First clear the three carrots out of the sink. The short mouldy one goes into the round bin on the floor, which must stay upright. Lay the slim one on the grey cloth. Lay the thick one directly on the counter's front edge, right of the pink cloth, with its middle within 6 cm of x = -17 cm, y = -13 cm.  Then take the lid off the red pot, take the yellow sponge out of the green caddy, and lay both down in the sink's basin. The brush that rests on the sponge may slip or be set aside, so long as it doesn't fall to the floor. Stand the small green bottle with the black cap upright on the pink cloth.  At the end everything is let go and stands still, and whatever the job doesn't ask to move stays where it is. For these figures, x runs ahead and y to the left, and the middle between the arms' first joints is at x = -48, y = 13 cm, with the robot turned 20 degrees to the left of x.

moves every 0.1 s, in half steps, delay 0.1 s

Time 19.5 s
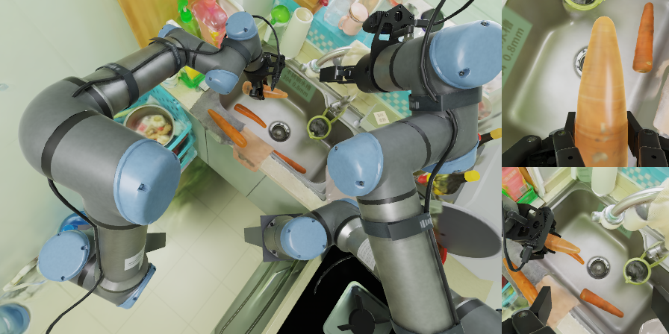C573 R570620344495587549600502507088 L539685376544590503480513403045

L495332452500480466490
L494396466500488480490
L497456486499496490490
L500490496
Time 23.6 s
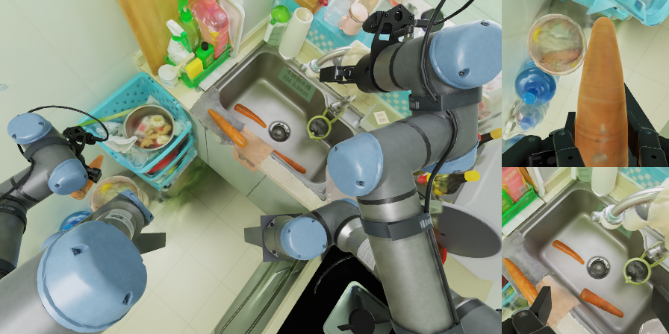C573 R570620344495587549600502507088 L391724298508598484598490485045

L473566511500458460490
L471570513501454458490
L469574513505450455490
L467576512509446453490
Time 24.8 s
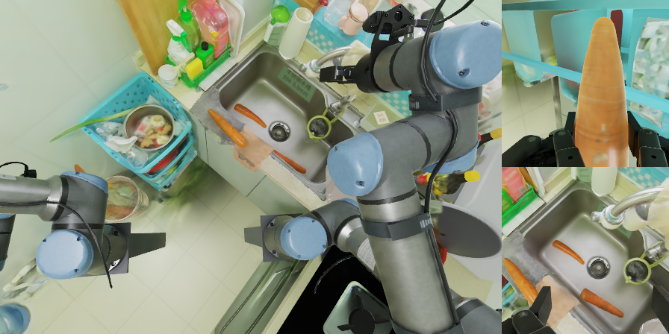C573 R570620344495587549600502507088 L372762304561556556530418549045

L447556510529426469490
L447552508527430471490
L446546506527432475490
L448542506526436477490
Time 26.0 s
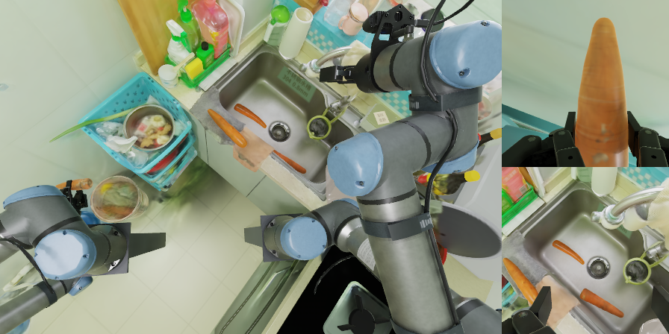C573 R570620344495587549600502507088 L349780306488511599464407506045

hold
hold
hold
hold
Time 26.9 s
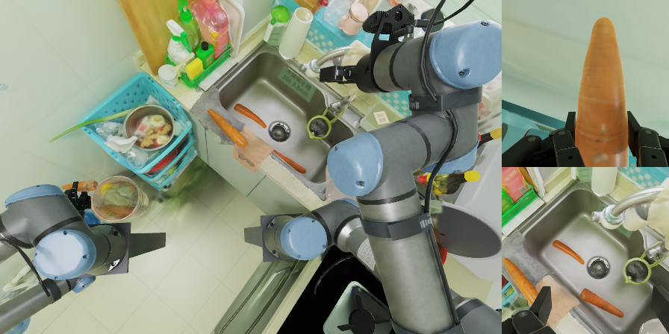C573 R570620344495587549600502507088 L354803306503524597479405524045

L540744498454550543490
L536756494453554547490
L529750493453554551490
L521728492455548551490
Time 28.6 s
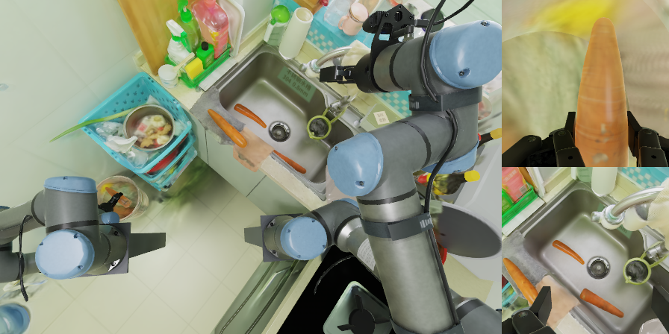C573 R570620344495587549600502507088 L361878304518576562553439559045

L500498500500500500526
L502500500500500500519
L502488496500500500506
L497480490
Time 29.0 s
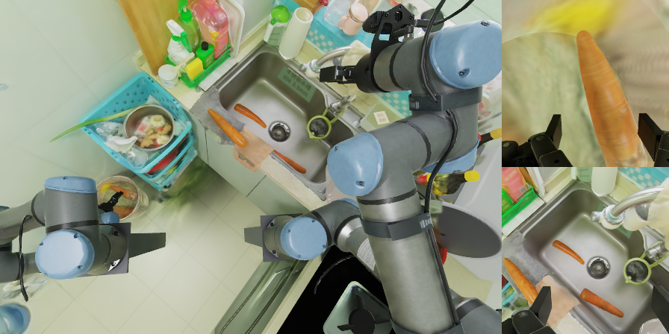C573 R570620344495587549600502507088 L361878304518576562554439559071

L497470488
L495472487
L495470487
L495472487
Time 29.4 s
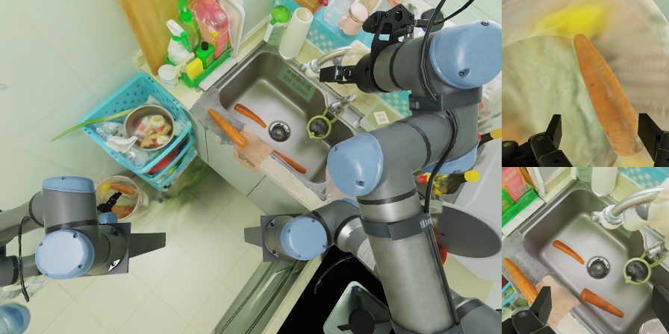C573 R570620344495587549600502507088 L361873302518576562554439558071

L495482490
L498492496
hold
hold
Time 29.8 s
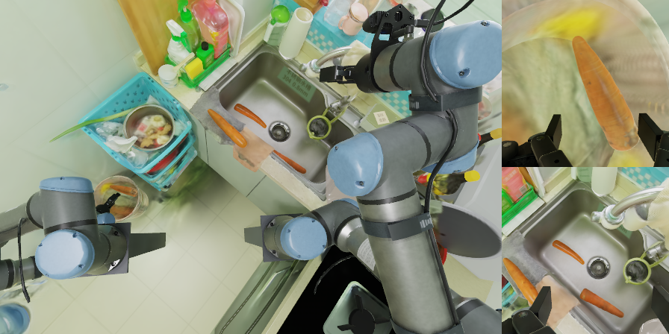C573 R570620344495587549600502507088 L360870301518576562554439559071

hold
L500490500502498496500
L500464504509490487500
L503424508518480476500
L499380512528470465500
L496340515535462456500
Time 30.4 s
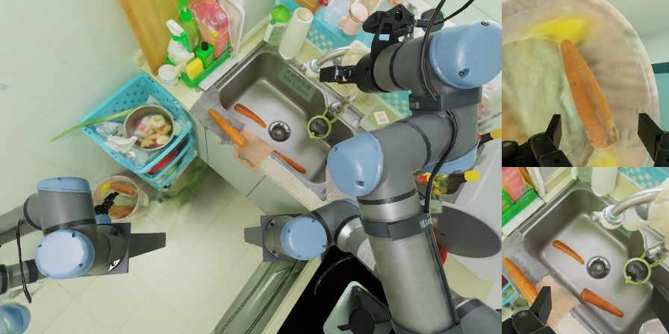C573 R570620344495587549600502507088 L361859302521567571539428557071

L486306518541456451500
L480282518545450449500
L469268515547448451500
L461268510547446453500
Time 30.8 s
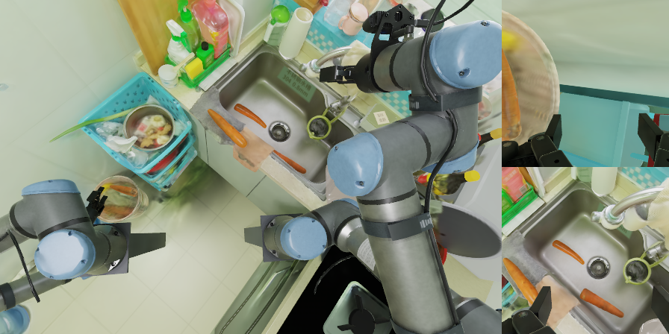C573 R570620344495587549600502507088 L358821306513538591497408539071

L456282505544450457500
L458312501536456464500
L464354498529466473500
L475408497518478484500
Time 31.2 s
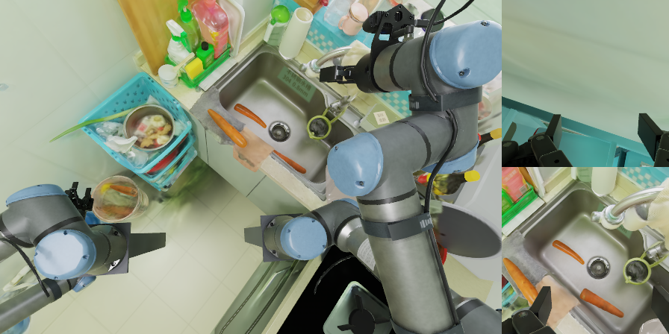C573 R570620344495587549600502507088 L350785306492514599467406511071

L488460497509490493500
L498490500
hold
hold
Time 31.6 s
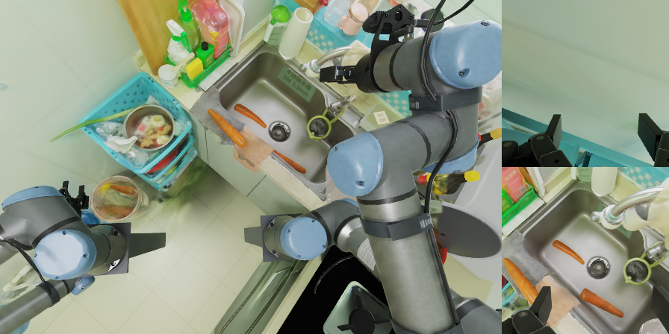C573 R570620344495587549600502507088 L349780306488511599464407506071

hold
R498504504498502500500
R491512513496506502500
R483528528490514505500
R472542541487520507500
R466560554483528508500
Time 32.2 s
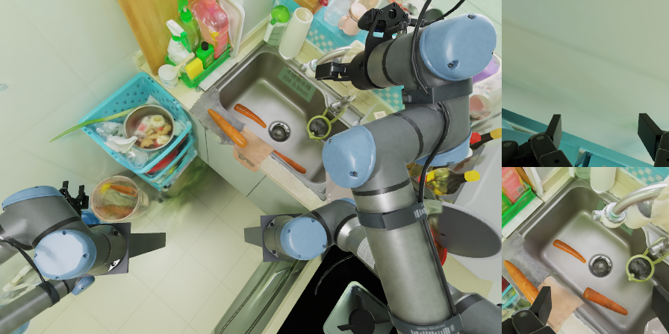C573 R567625348496589545600504500088 L349780306488511599464407506071

R458572561481532508500
R453588567477538509500
R449602570475542507500
R445616568474548505500
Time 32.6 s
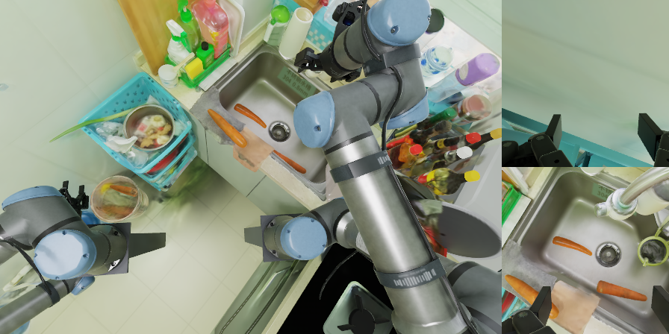C573 R558643361501595530596507472088 L349780306488511599464407506071

R443626565474550503500
R444636560474552501500
R447642552475554497500
R450646544477554494500
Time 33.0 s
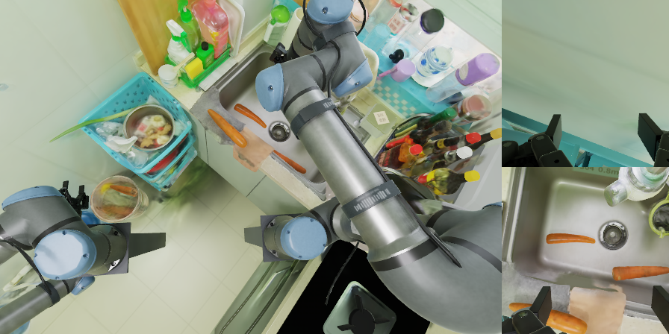C573 R548668371509599512581500442088 L349780306488511599464407506071

R455646533481552490500
R461642526483548490500
R465634516485544488500
R471622511487540487500
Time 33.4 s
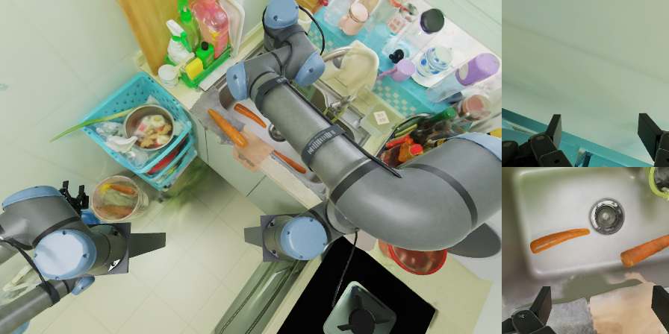C573 R541693376517598497560487421088 L349780306488511599464407506071

R476608503489534487500
R482590502491528489500
R488566499495522492500
R492540501498514496500
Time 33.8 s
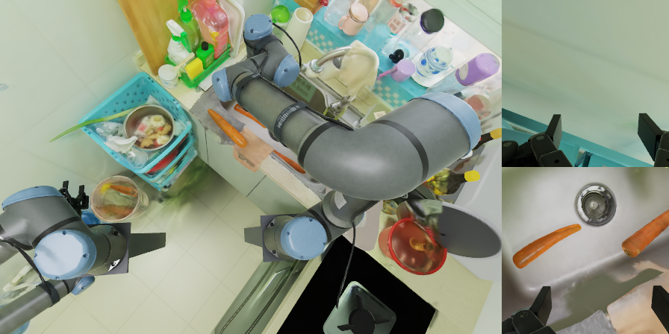C573 R538708376522597489545480413088 L349780306488511599464407506071

R496518498500506498500
R500506498
hold
hold
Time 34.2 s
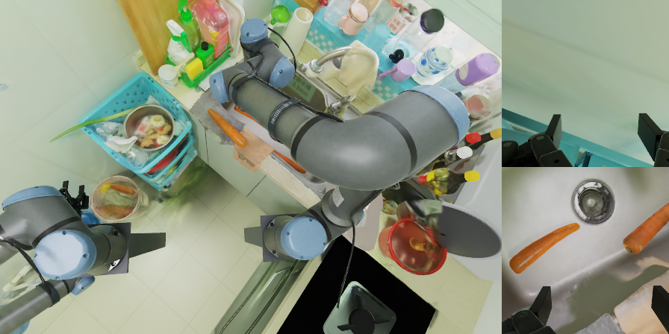C573 R538710376523597488543479412088 L349780306488511599464407506071

hold
R498508504500504500500
R494528517500516504500
R486558536503534508500
R479588552503552510500
R476614561503564512500
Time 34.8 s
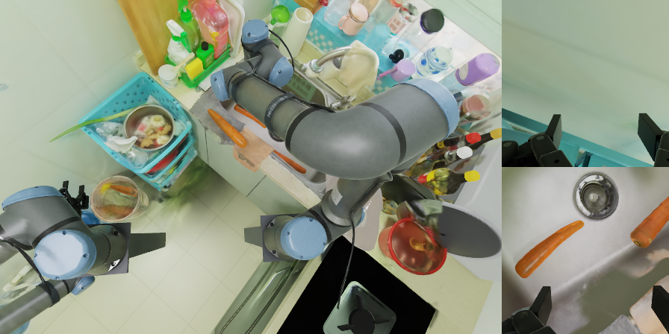C573 R536719381517598486527482405088 L349780306488511599464407506071

R479630565501572512500
R485640564501576514500
R491644561499576512500
R496638553497570512500
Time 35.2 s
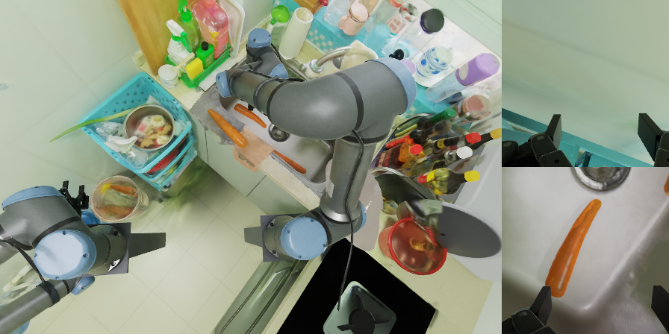C573 R533743392501598482483483403088 L349780306488511599464407506071

R501622542497560510500
R503596530497548508500
R504560518498530504500
R501526508498514502500
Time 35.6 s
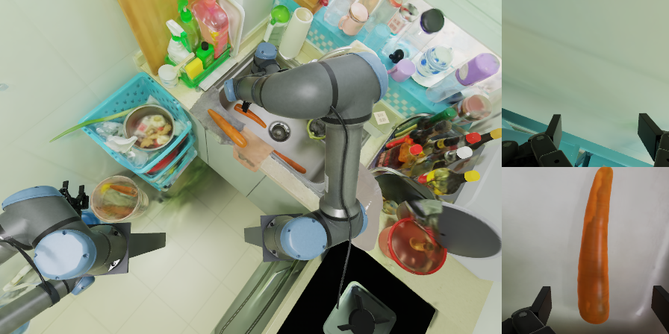C573 R533762398491598482454479414088 L349780306488511599464407506071

R500506502
hold
hold
hold
R500510498500498500469
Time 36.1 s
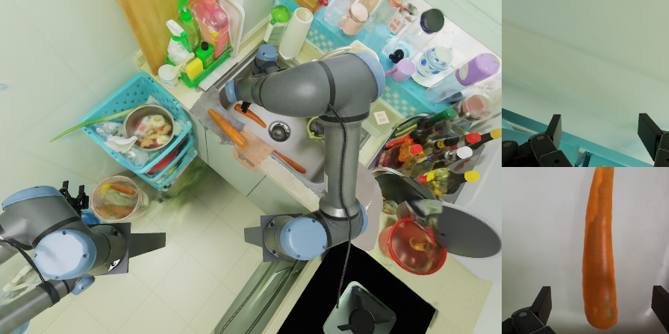C573 R533763399490598482453479414088 L349780306488511599464407506071

R500518496500496500469
R500522496500494500470
R499520494500494500486
R500518496
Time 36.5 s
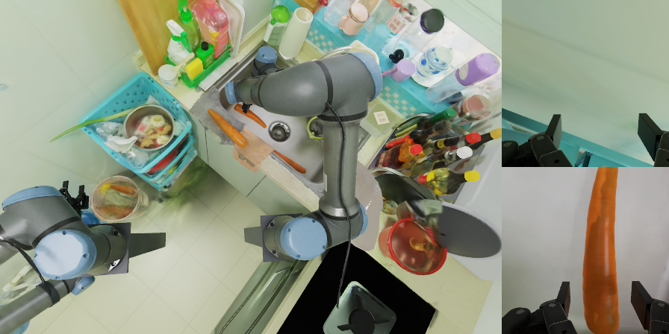C573 R533766398490598481455479413057 L349780306488511599464407506071

R498516496
R500516496
R498514496
R500514496
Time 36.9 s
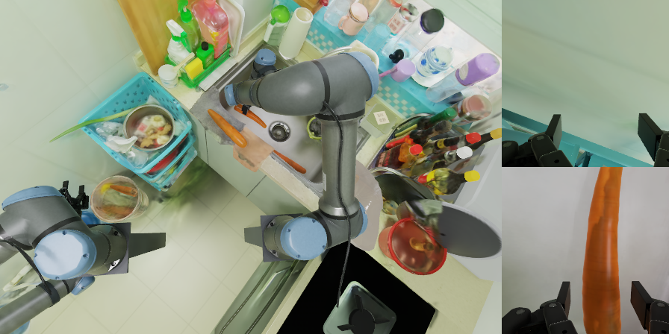C573 R533768398490598482456479413057 L349780306488511599464407506071

R500512496
R500510496
R500510496
R500508496
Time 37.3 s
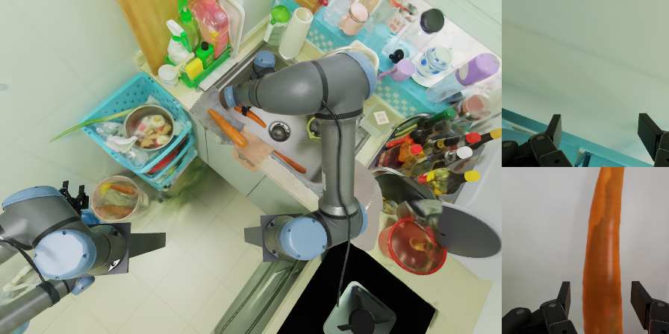C573 R532770397490598482456479413057 L349780306488511599464407506071

R500508498
R500508498
R500508498
R498506498
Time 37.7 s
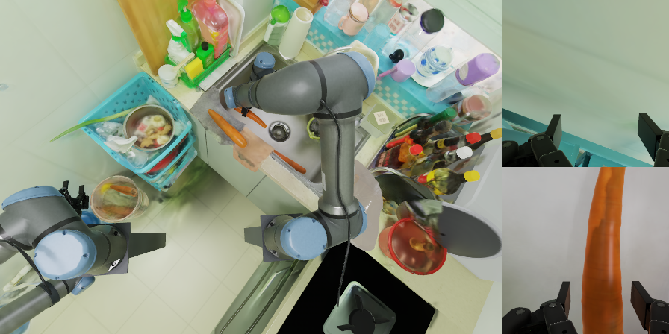C573 R533772397490598481456479413057 L349780306488511599464407506071

R498506498
R498506498
R500506498
R500506498
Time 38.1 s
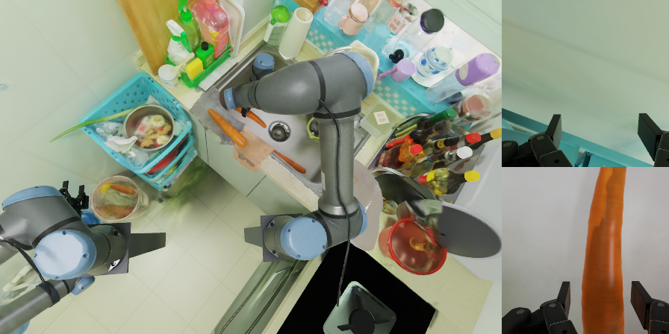C573 R532772397490598481456479413057 L349780306488511599464407506071

R500506498
R500506498
R500506498
R498508498
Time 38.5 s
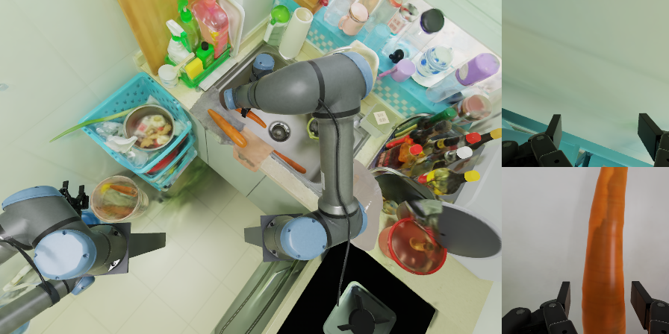C573 R532773397490598482456479413057 L349780306488511599464407506071

R498506498
hold
hold
hold
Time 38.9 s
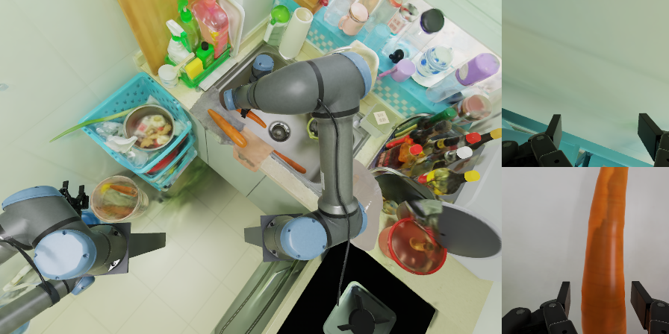C573 R532774397490598481456479413057 L349780306488511599464407506071

hold
R500500500500500500460
R500498500500500500460
R500498500500500500460
R500498500500500500461
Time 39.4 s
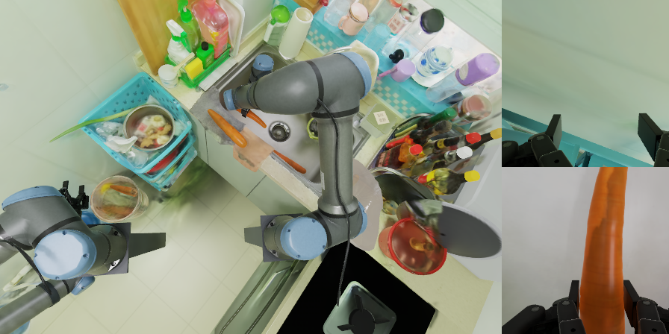C573 R532774397490598481456479413039 L349780306488511599464407506071

R500498500500500500462
R500498500500500500462
R500486500500500500462
R500474500
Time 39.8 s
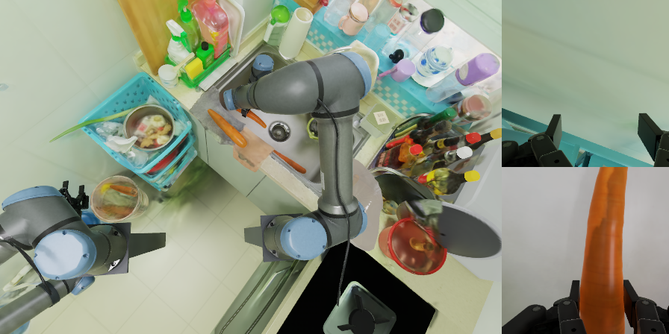C573 R532774396491598481456479413039 L349780306488511599464407506071

R500476500
R500476500
R500474500
R500476502
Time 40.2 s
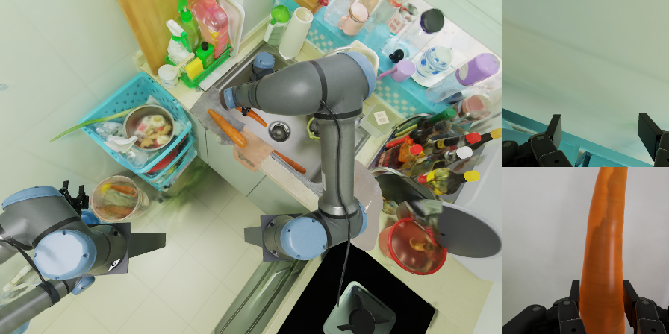C573 R532769396491598481456479413039 L349780306488511599464407506071

R500476502
R500474502
R500476502
R500490500
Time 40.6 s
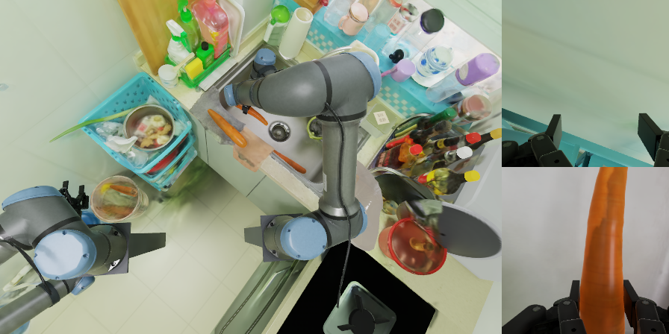C573 R532765396490598481456479413039 L349780306488511599464407506071

hold
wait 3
R502482498500502498490
R505438487501506494490
R513382468501512488490
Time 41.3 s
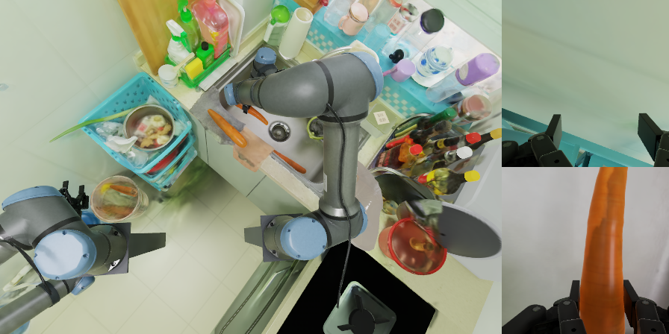C573 R533761396492598481454480413039 L349780306488511599464407506071

R520332446502518484490
R532308422504522481490
R542304403506524479490
R551322392506524479490
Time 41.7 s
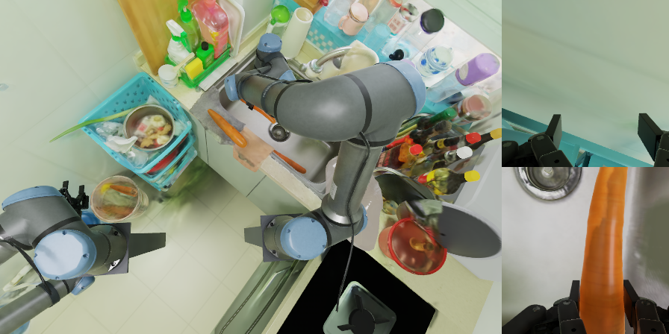C573 R538729383501599484442487420039 L349780306488511599464407506071

R551350396506522481490
R547388410506516485490
R532432440505510491490
R515472472502504496490
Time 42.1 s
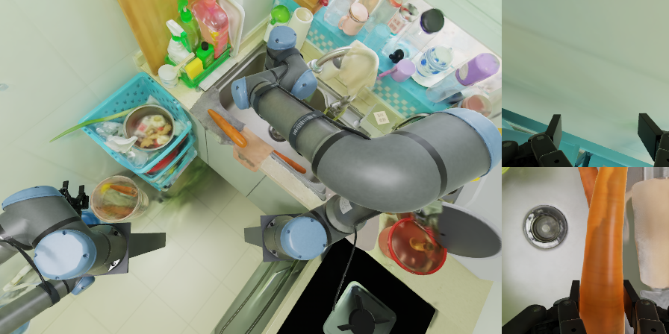C573 R547705366509599488432497427039 L349780306488511599464407506071

R503494492
hold
hold
hold
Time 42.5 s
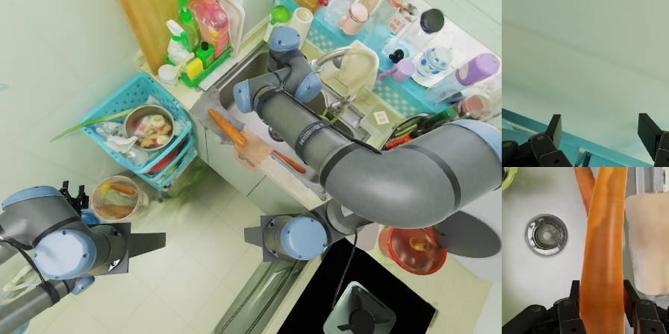C573 R546705366509599487432497427039 L349780306488511599464407506071

R438516525501502508490
R302550568499504526490
R174584589497506545490
R257564558495504533490
R334548524494502523490
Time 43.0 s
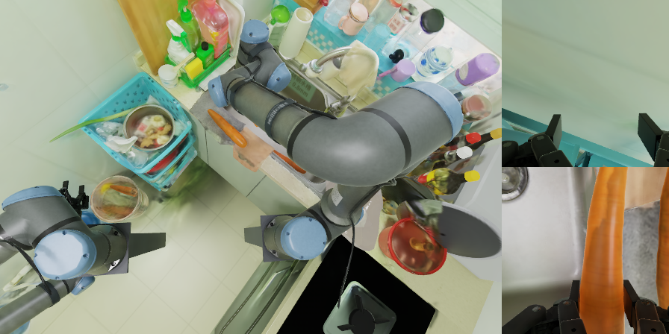C573 R503716377489598486432482429039 L349780306488511599464407506071

R438518507497502508490
R450514505499500506490
hold
hold
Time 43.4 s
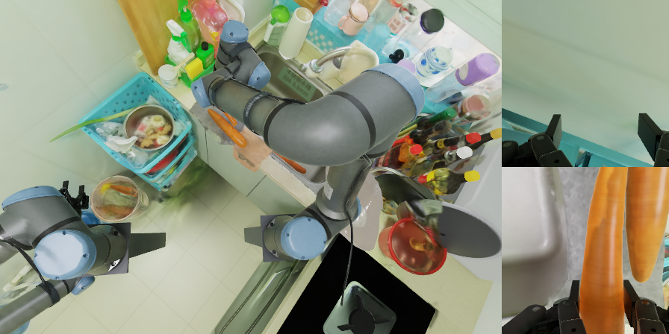C573 R496718378486598485432479429039 L349780306488511599464407506071

hold
R500504500
R500506500
R500510500
R500512498
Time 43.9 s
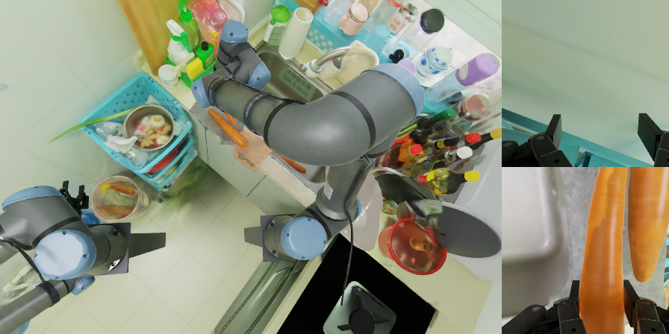C573 R496719378486598485432479429039 L349780306488511599464407506071

R500512498
R500510498
R500508500
R500508500
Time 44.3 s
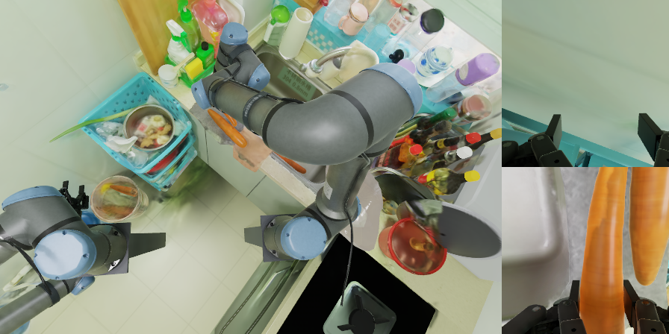C573 R496720378486598485432479429039 L349780306488511599464407506071

R500508500
R500508500
R500508500
R500510500
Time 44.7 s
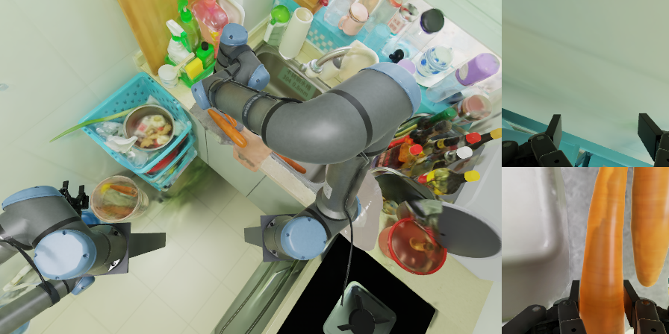C573 R496721378486598485432479429039 L349780306488511599464407506071

R500510500
R500510500
R502508498
R500508498
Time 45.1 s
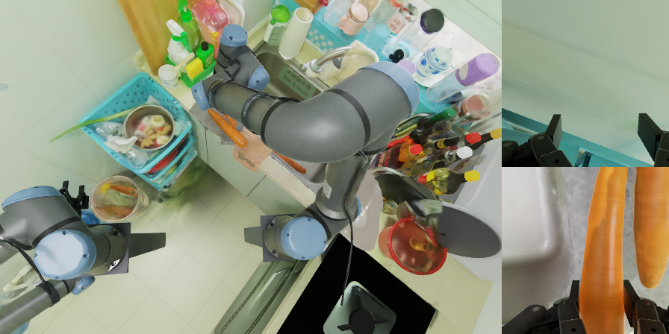C573 R496722378486598485432479429039 L349780306488511599464407506071

R500506500
R500506500
hold
hold
